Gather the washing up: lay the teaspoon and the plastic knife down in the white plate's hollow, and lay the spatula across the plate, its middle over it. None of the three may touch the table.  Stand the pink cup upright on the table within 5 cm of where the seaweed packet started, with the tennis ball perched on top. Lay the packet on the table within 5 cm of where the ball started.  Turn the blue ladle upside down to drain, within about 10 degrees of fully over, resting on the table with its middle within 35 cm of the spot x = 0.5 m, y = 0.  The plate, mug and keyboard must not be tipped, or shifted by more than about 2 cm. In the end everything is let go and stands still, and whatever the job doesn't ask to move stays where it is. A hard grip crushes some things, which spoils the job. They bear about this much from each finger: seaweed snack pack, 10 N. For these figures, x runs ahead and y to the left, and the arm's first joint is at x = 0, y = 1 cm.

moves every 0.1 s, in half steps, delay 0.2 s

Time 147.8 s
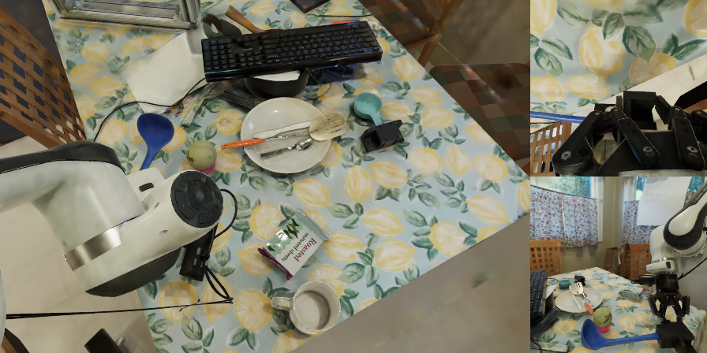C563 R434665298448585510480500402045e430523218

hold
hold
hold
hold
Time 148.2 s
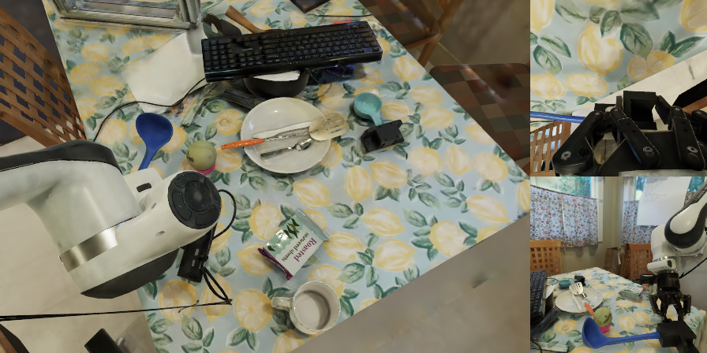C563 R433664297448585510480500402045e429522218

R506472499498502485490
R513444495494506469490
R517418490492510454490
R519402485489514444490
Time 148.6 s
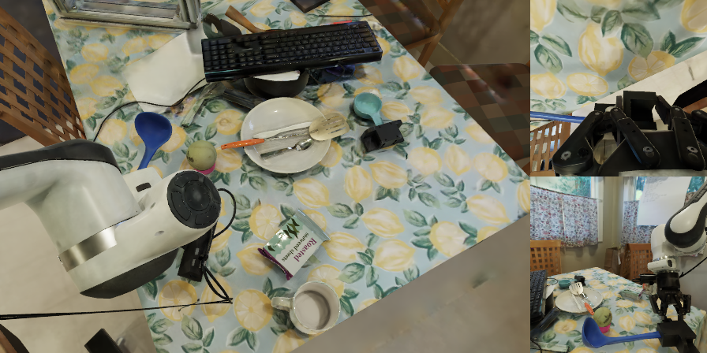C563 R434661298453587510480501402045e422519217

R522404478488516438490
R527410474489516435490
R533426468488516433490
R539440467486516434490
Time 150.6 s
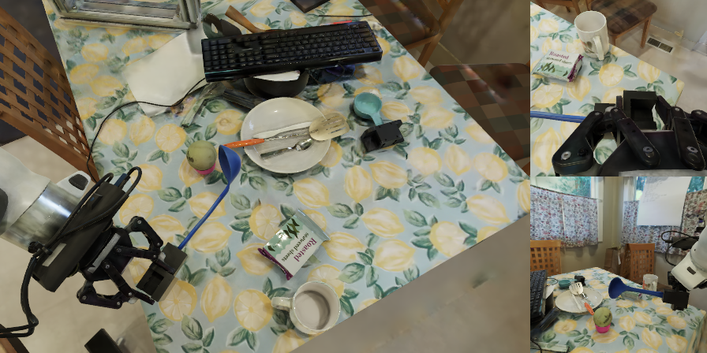C563 R459643272566566464451502413045e362520228

R539518524478508441490
R535526529479508443490
R530534533479506443490
R527538540479506443490
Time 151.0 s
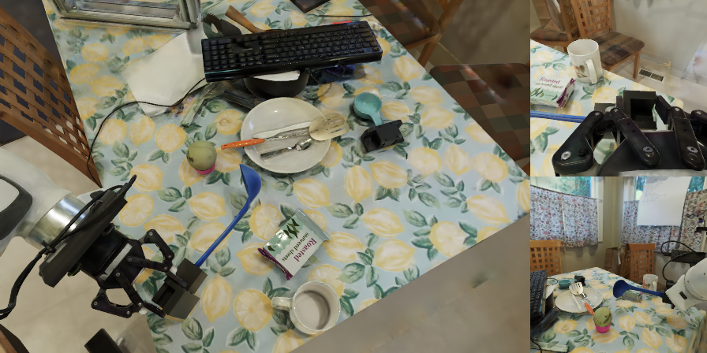C563 R463647267576542451445501416045e352535243

R523540545485502453490
R519540551491500464490
R509536557502496478490
R499532563509496488490
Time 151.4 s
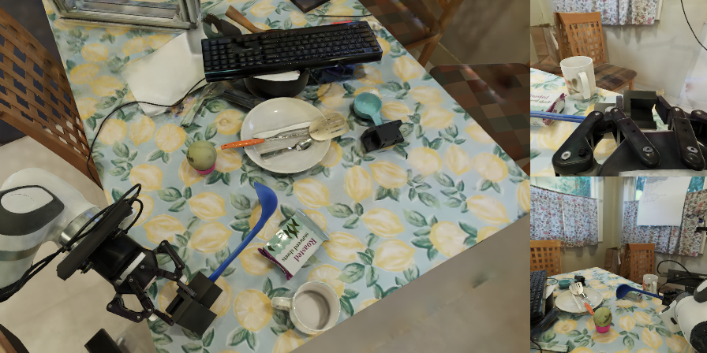C563 R467655265580516442442501419045e345556255

R480526571518494499490
R467530576523494508490
R457534584526492513490
R450538590528492517490
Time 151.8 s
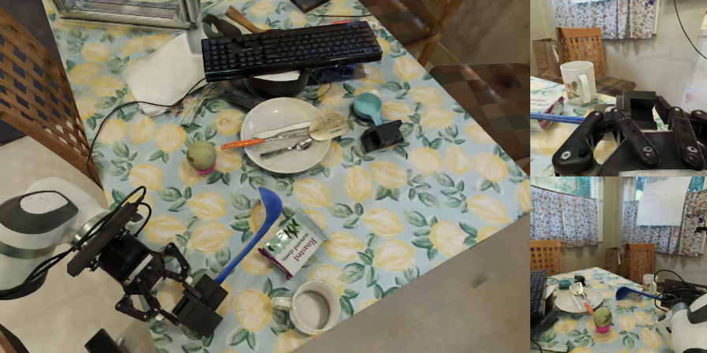C563 R467656265580511441441501419045e343563257

R443544594530490520490
R439548596532490524490
R437550597533488525490
R438552594531490526490
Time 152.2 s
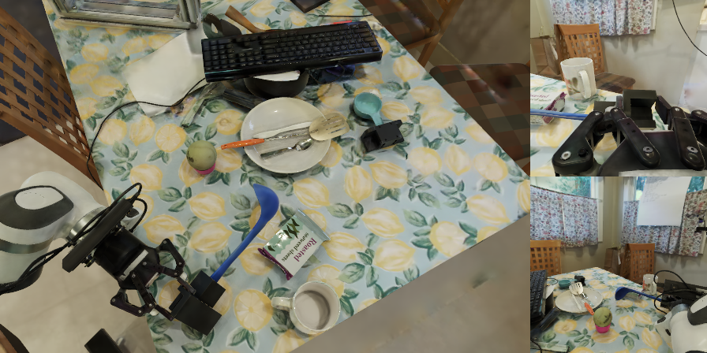C563 R463657268579515441440503420045e343562257

R441556588531490526490
R445558581529490527490
R446560579529490527490
R446560576527490528490
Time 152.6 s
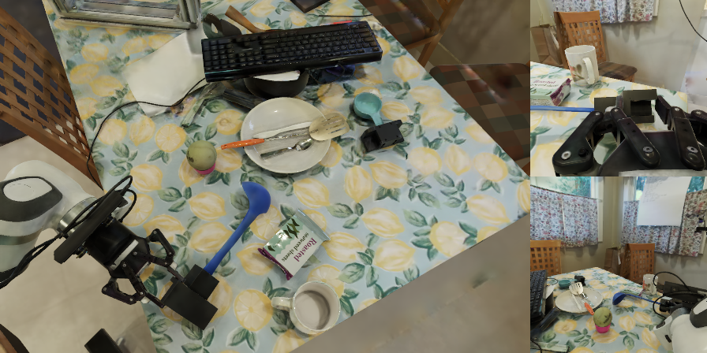C563 R457661274579524443441504420045e344559255

R455552571525490525490
R459546566525492525490
R463542564523492524490
R465540563523492524490
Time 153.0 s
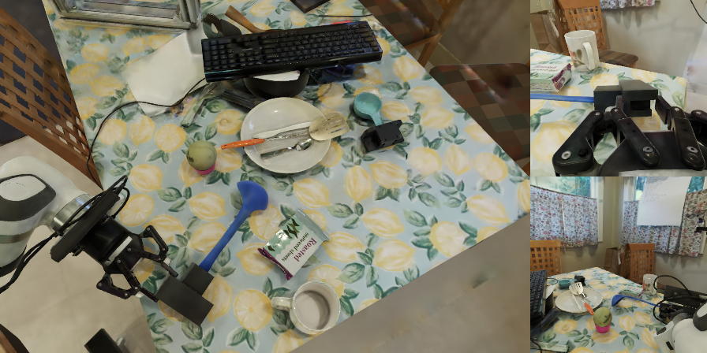C563 R454665276578530445441505419045e344557255

R465540563523492524490
R465540563523492524490
R465540563521492525490
R465536561520492523490
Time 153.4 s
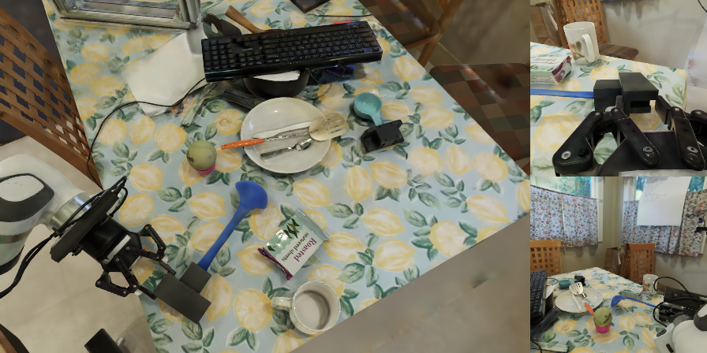C563 R452668278577535447441506419045e344556255

R469530559519492521490
R471526555518492520490
R473522554517492518490
R475520553517492518490
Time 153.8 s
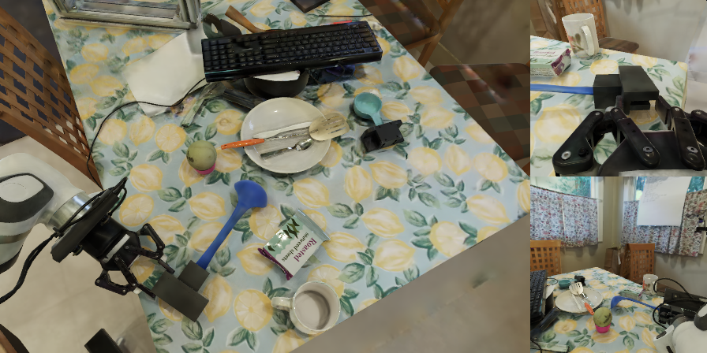C563 R451670278576538447441506419045e345556255

R475518553516492516490
R477516552516492516490
R477516552516492516490
R477516552516492516490
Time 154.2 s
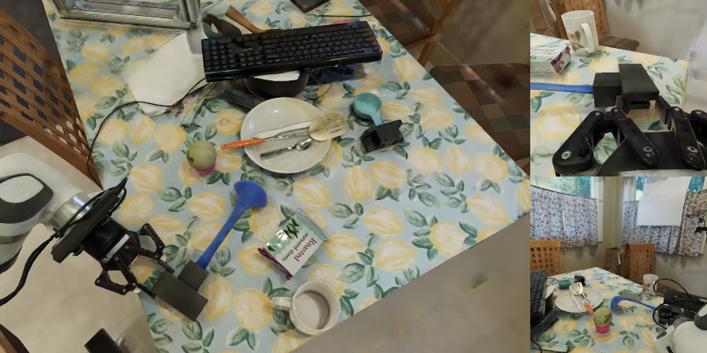C563 R451670278576539448441506419045e345555255

R477516552515492515529
R477516552515492515529
R477516552513492515529
R481502540510496510521
R489492529507500505513
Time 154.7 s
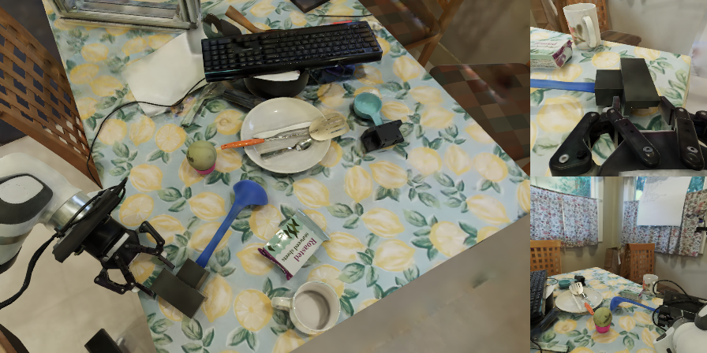C563 R449673282575544452444506418066e346554255

R495490516
R501492506
R503496498
R505496497
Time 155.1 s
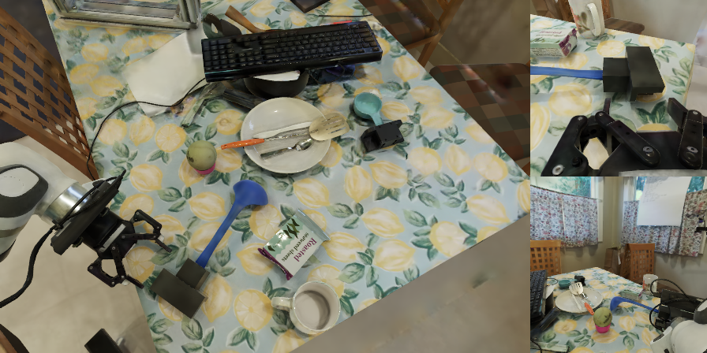C563 R447672285573549453443507418074e348551255

R505496497
R504496495
R504498495
hold
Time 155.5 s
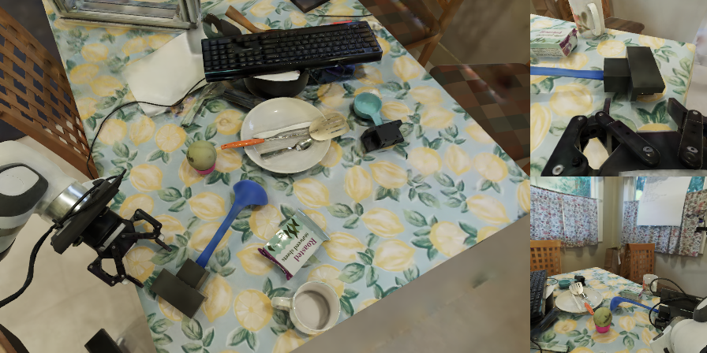C563 R448672285574548453443506418074e349551255

R498476501
R494450506
R494418506
R494394506
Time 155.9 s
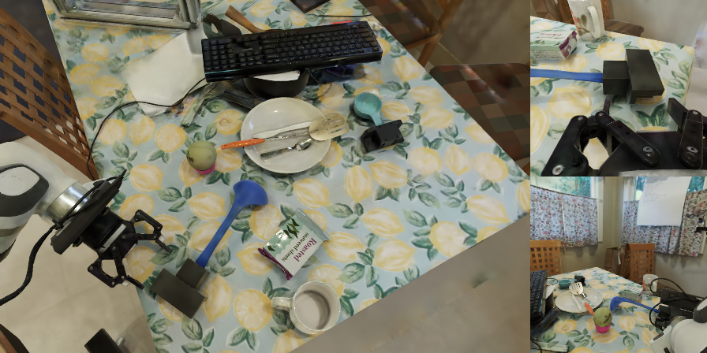C563 R448669285575546452443507418074e348550253

R502378492
R514374476502500508500
R522382462501500511500
R525394454502502512500
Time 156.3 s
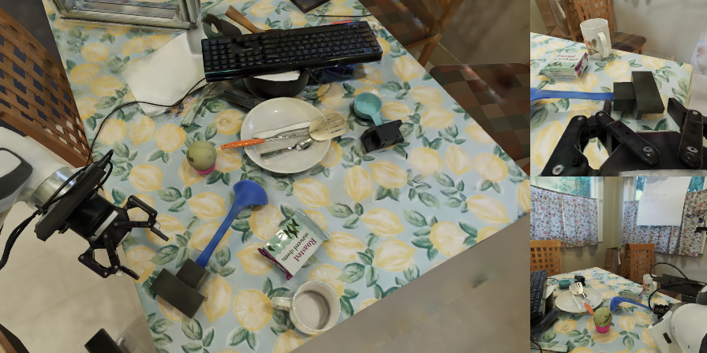C563 R450654287577543453444509417074e347544248

R510434460501502513510
R497470470501500513510
R487494480500498512507
R488502486499498507500
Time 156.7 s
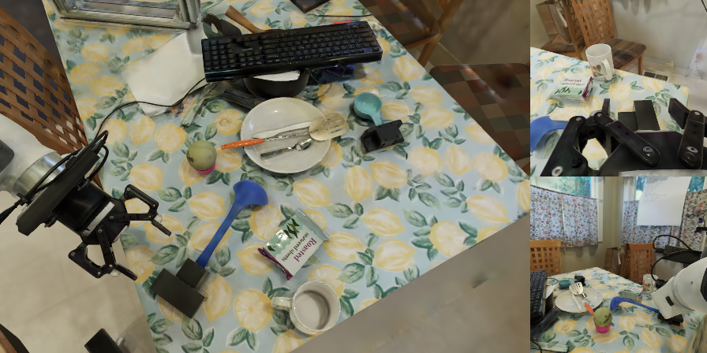C563 R455640283576544452443509418084e349535242

R490502490499498507500
R491500491501498506500
R492500493501500506500
R494500497
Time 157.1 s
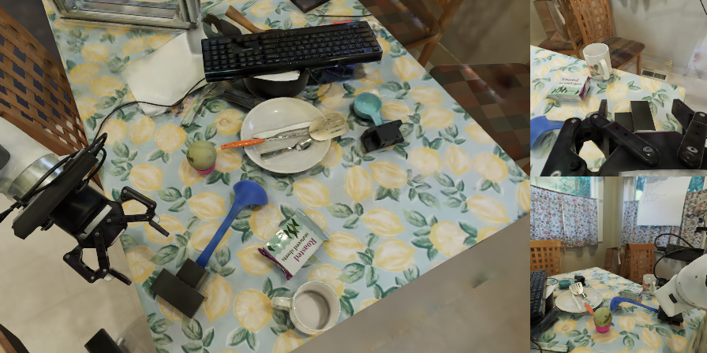C563 R454641282576545452444508418083e350533240

R497502499
hold
hold
hold
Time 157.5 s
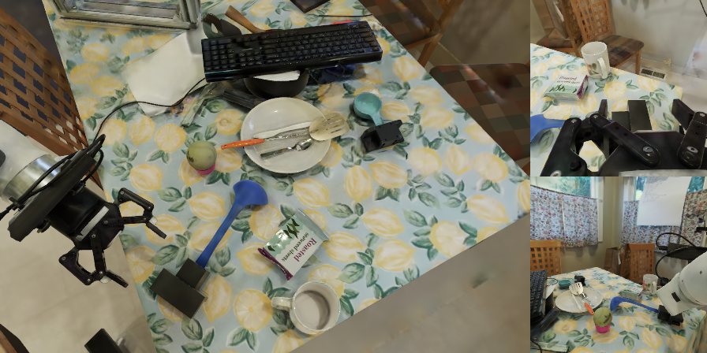C563 R453640281574547453443507418083e350532239

hold
hold
hold
hold
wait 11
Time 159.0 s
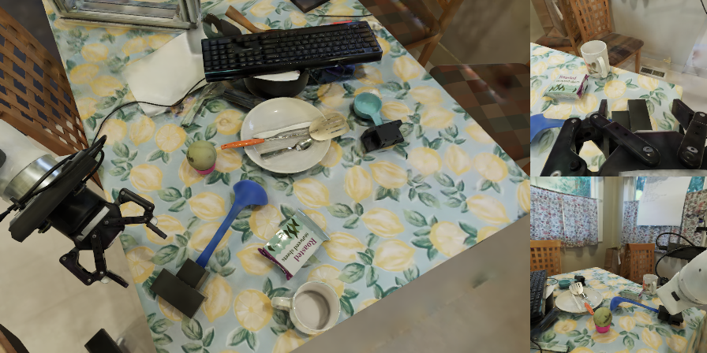C563 R454640281574547453443507418083e351532239

done
